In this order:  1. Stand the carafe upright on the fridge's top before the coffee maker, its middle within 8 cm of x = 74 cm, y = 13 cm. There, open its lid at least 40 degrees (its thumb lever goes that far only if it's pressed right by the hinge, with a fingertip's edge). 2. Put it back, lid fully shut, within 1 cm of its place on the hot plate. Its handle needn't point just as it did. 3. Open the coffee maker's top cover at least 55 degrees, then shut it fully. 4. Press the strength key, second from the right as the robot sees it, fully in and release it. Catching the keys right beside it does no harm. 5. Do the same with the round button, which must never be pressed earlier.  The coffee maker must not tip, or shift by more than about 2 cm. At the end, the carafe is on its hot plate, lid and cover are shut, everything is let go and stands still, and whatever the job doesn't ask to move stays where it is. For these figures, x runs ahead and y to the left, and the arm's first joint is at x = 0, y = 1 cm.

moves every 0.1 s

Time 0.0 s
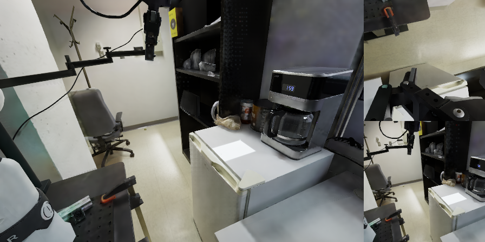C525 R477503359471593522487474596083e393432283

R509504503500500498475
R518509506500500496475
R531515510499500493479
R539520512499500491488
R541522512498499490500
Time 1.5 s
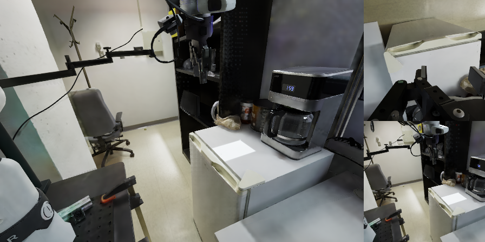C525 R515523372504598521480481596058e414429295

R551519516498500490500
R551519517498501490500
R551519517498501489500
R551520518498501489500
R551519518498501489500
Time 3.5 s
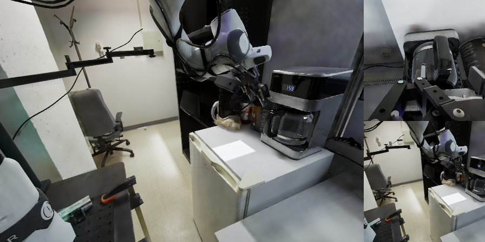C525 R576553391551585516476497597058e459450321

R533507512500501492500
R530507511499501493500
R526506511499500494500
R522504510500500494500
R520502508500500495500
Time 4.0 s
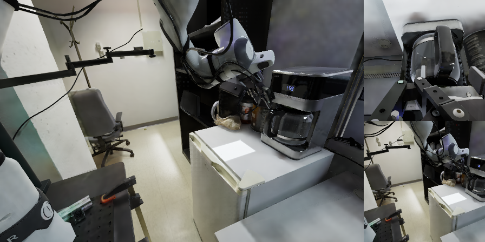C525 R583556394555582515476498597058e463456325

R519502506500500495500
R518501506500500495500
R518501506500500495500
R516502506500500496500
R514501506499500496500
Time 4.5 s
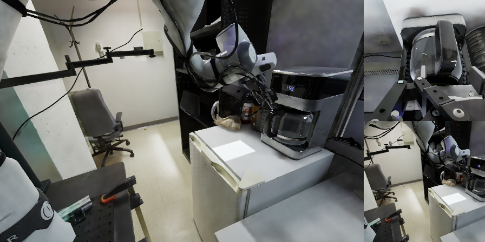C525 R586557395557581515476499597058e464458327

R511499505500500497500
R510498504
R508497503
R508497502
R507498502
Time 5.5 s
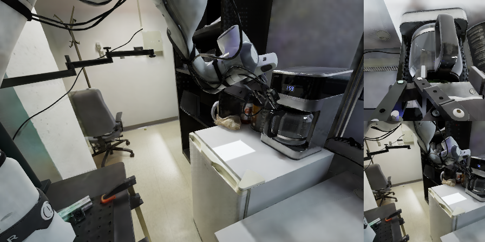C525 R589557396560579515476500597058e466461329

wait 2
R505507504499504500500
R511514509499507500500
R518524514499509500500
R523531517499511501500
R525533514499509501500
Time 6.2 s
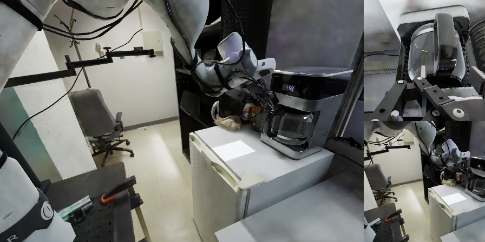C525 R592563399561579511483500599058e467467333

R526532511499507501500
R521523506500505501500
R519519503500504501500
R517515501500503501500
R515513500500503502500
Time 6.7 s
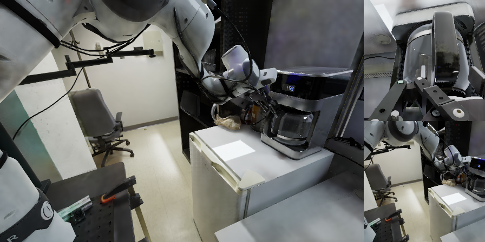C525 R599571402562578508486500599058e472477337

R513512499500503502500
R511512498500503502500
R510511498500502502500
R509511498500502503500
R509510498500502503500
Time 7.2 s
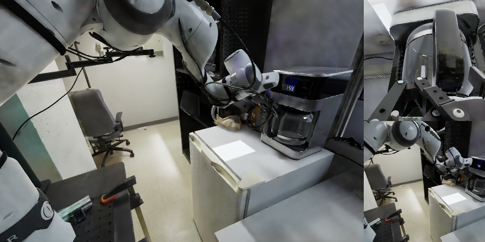C525 R602574403563577508487500599058e474482337

R509510498500502503500
R506508498500501503500
R504507498500501503500
R502505498500501503500
R501503498500501503500
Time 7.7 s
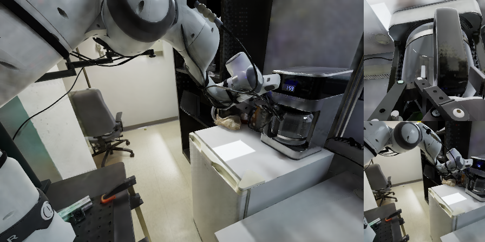C525 R603576403563577508488500599058e475485338

R501502497500501503500
R501502497500501504500
R501502497500501503500
R500502498
hold
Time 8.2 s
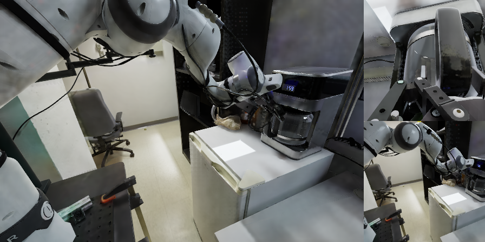C525 R604576402561579507489500599058e475485337

R499502500
hold
hold
hold
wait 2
R500499500500500500460
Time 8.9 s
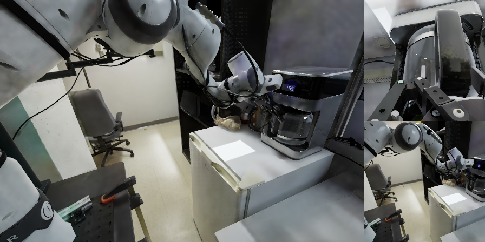C525 R604577402561579507489500599058e475485337

R500499500500500500460
R500499500500500500460
R500500500500500500460
R500499500500500500464
R500499500500500500469
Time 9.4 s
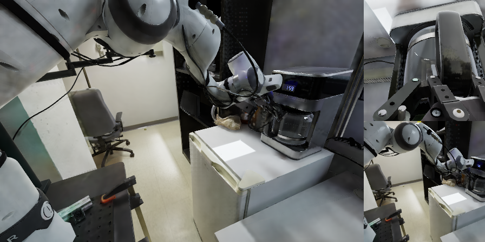C525 R604577402561579507489500599031e475485337

R500499500500500500469
R500499500500500500469
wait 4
R497494499
R495488499
R482488494
R468488489500501500490
R455488485500502500490
R445488481
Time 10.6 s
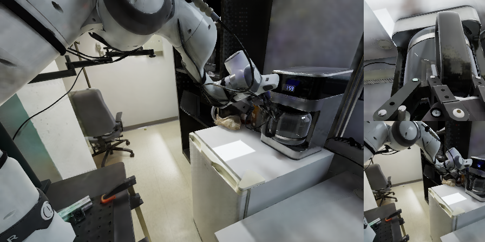C525 R599576401561579506489501599031e472481338

R453489482
R451489479501503500490
R450489476501503499490
R458489478501503499490
R453490478502503499490
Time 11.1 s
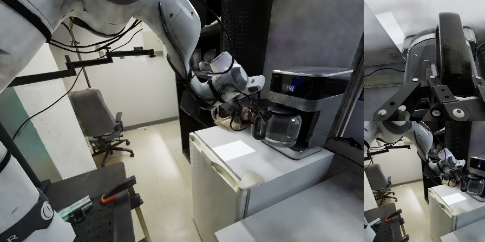C525 R585576397561579503492502600031e463470341

R450489478502503499490
R455489479502502499490
R451489478502502500490
R448489478503503500490
R454489480503503500490
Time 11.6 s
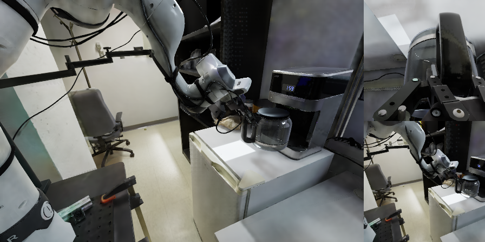C525 R571577393561579501494503600031e453464344

R455494480503503500490
R457499482504502500490
R467498485504502500490
R477504488504501500490
R487506491504501500490
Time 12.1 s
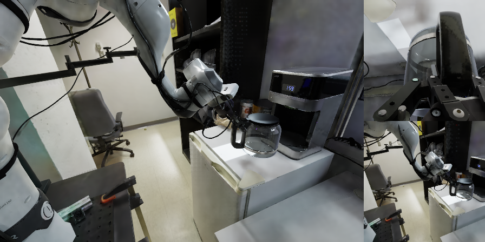C525 R560581389561580499496504600031e445461347

R493508494504500499490
R498505495504500499490
R499505496503500498490
R499503498503500498490
R500500499504500498490
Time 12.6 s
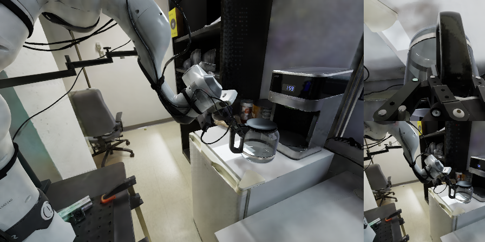C525 R558586387560580500496503600031e445464349

R501499500504500498490
R501499500504500498490
R502497500503501498490
R502498500503501498490
R502501500503501498490
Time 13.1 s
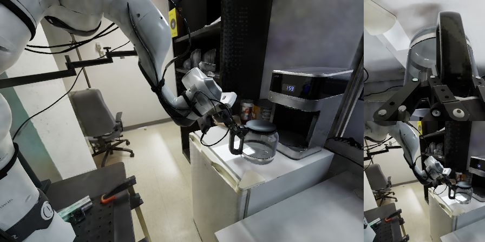C525 R558588387560580500496503600031e445465351

R501501500503500498490
R501500499503500499490
hold
hold
hold
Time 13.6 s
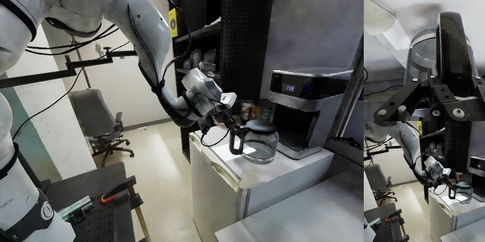C525 R559588388561579500496502600031e445466351

R500500499503500499528
R500500499502500499528
R500500499502500499528
R498501498500501500520
R497501499500501500511
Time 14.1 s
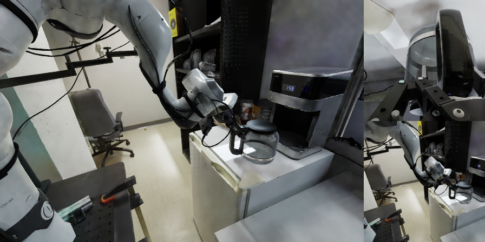C525 R559588388562579502497500600057e445467351

R497501499
R497501499
R498501498
R499500497
R499500497
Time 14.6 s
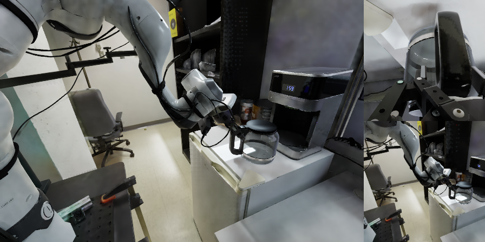C525 R559588388562579502497500600059e445467352

R499499498
R499499499
hold
R493490500
R487482500
R479471500
R473464499
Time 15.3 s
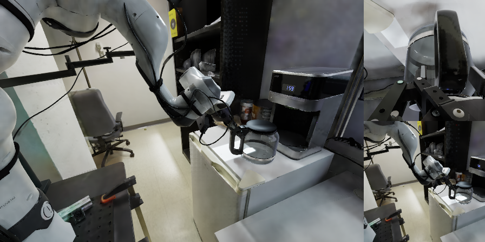C525 R557585388563578502496500600059e442464351

R470460498501505503500
R469460496503510505500
R475468495505516508500
R481476495507521510500
R486485497509523512500
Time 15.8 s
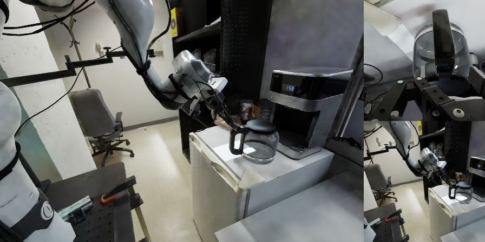C525 R550573387559581496512497599059e436453344

R490490498509524512500
R494491500509524511500
R497491502509524511500
R497491504509524511500
R497491504509524511500
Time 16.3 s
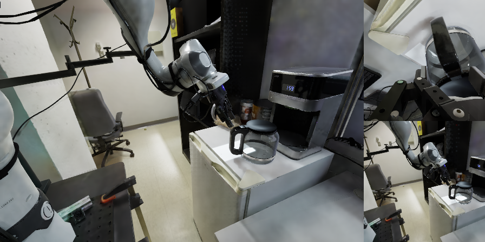C525 R548571386547587489539491592059e439450339

R497491505509525511500
R497491505509525511500
R497493506509525511500
R497494506509525511500
R498496506510525511500
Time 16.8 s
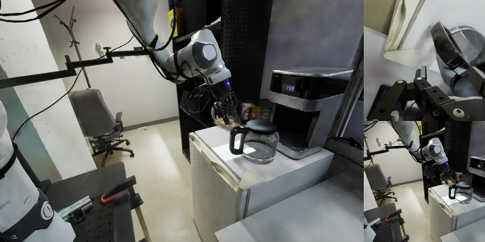C525 R547568385532594485568488572059e441450337

R498498507510525511500
R499501507509525511500
R500503508509525511500
R501506509509525511500
R501508510509525511500
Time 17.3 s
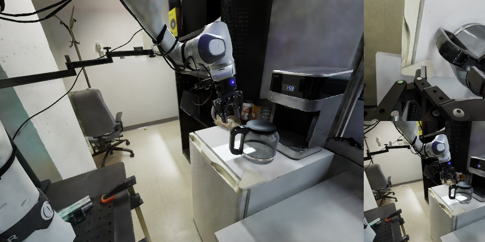C525 R546568385517598487588491546059e445451336

R502509511509525511500
R502509511509525511500
R502508512509525511500
R502508512510525511500
R502507512509522510500
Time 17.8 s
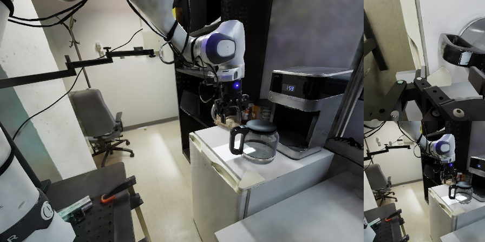C525 R546570385503600494599498517059e449453336

R502506511508519509500
R502504511506512506500
R501503512505507505500
R500502512504504504500
R500502512503503503500
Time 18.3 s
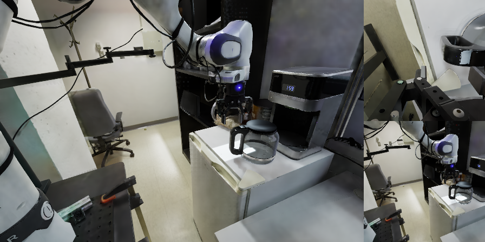C525 R546571385499600497600501505059e451455336

R500502511503502503500
R501502511503501503500
R501502509502501502500
R502501505
R502501502
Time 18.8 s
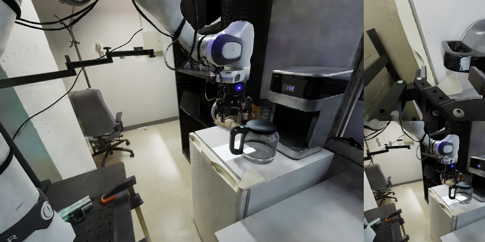C525 R546571387497600499600503503059e452456336

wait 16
R501502500
R503504500
R506507500
R508510500
R510512501
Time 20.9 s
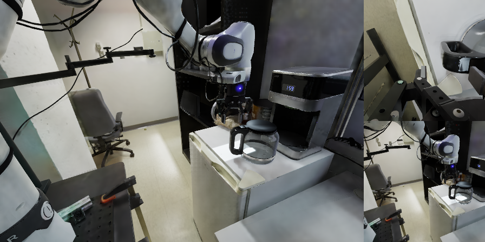C525 R547572387496600499600504504059e453456337

R512513501
R512512503
R512511504
R511510505
R510509506
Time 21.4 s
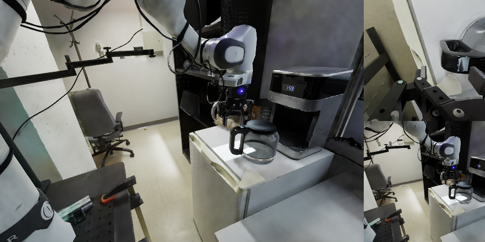C525 R548574386496600499600504503059e454458337

R510509506
R510509505
R510509505
R510510505
R510510505
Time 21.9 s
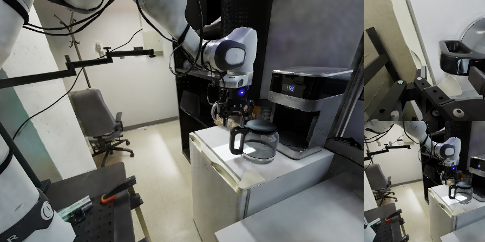C525 R548576386496600499600504504059e455459338

R510510505
R510510505
R511509505
R511509505
R511510505
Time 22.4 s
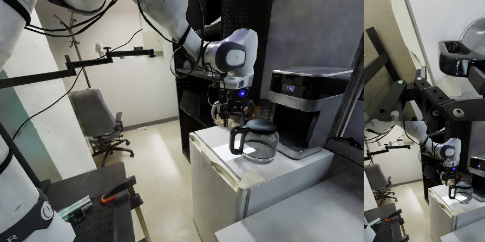C525 R549577387495600499600505504059e456460338

R510510505
R510510504
R510509504
R509509504
R509509504
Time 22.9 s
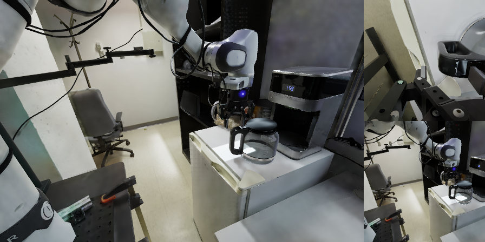C525 R549577387495600499600505504059e456460338

R509509504
R509508504
R507507503
R504506502
R501505501
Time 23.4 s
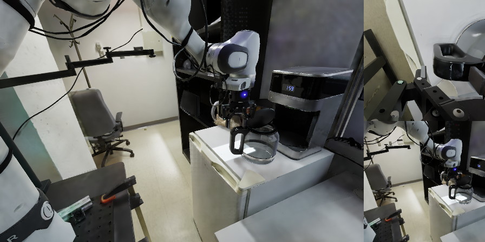C525 R552578388497600500600503503059e457462339

R500505500
R499505499
R499505499
R500506499
R500509500
R501511500
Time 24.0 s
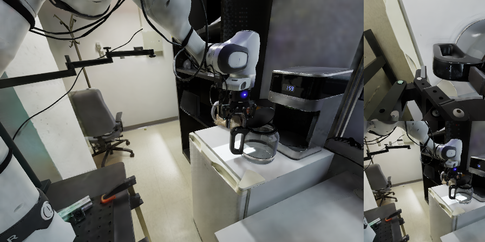C525 R552578388497600500600503503059e457462339

R503514500
R503515500
R503516499
R503517498
R503516498
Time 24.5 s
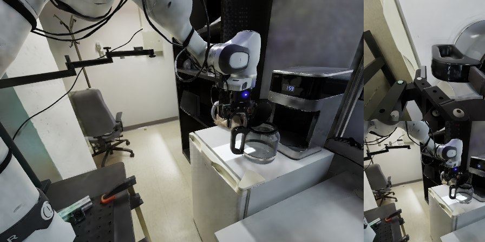C525 R553578389497600501600503503059e458463339

R504515497
R504516497
R502516496
R500518496
R499519495
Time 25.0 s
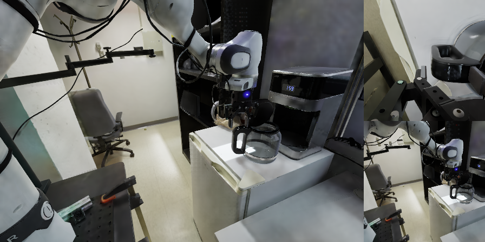C525 R555578389498600501600502503059e459464339

R498519495
R500500500500500500500
hold
R500499500
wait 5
R500496500
R499493500
R499487500
R499482500
R499475499499496499500
R497469498497492497500
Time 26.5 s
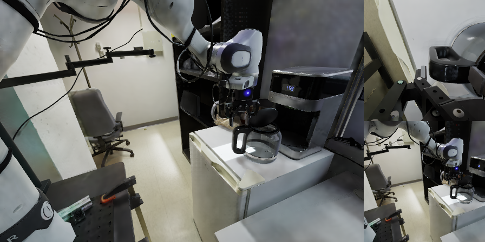C525 R556576391499600502600501505059e459463339

R495471495494486495500
R492475492491481493500
R489480492490478492500
R488484491490476491500
R488487489490476491500
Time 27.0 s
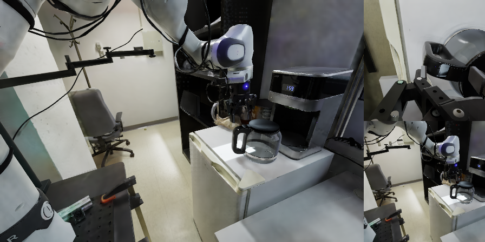C525 R557572392508600495596494529059e455461340

R488487488490475490500
R488486487490475490500
R487485487491475490500
R486485487491475491500
R486485487491475491500
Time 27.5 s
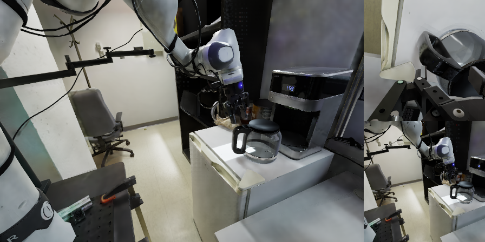C525 R557572391523597489581488557059e451459341

R486487487491475491500
R486488488491475491500
R485490489491475491500
R484491489491475491500
R484492489491475491500
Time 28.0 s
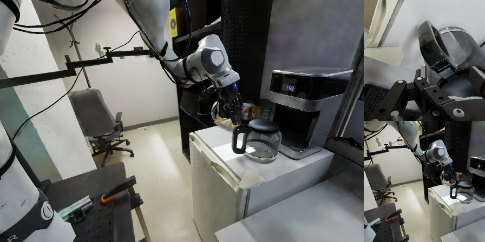C525 R556572391538592488558487580059e446456341

R484492490491475491500
R484493490491475492500
R484494491492474492500
R484494491492474492500
R483494491492474492500
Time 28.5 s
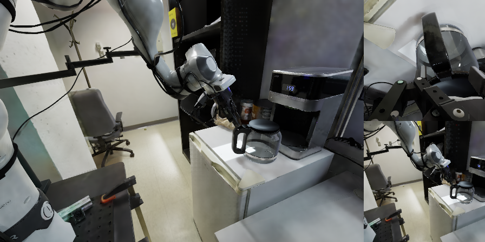C525 R555573390552585492530491595059e442455343

R483495491492475492500
R483496493491475492500
R484497494492478493500
R486498495493481494500
R488499495496487497500
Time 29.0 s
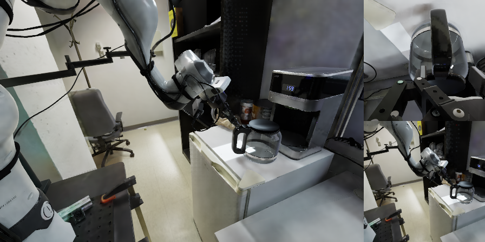C525 R553573390561579499503498600059e438455345

R489498495497492498500
R491497495499495500500
R491495495499497500500
R491495495
R491495495
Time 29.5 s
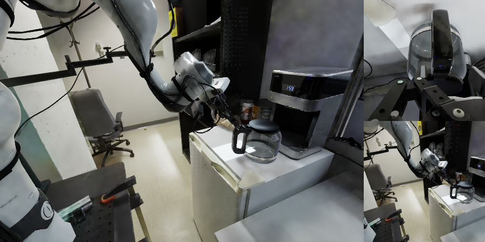C525 R553574390562579501498501600059e437456346

R491495496
R492496497
R493496498
R496496499
R498497499
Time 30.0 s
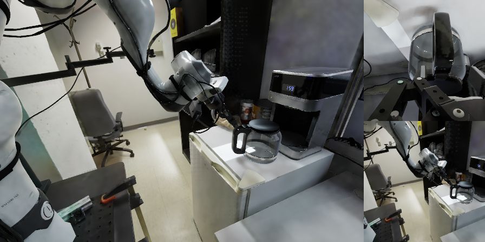C525 R551573389562579501497501600059e436454345

hold
hold
R501502500
R502502500
R502502500
